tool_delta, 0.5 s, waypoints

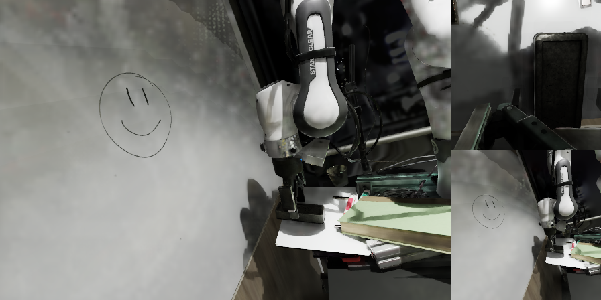R 76 340 583, -11 99 4, -50 -2 -86, 83. Camera 419, -8 18 98, 92 39 0

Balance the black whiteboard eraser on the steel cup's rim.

R502500499500501500460
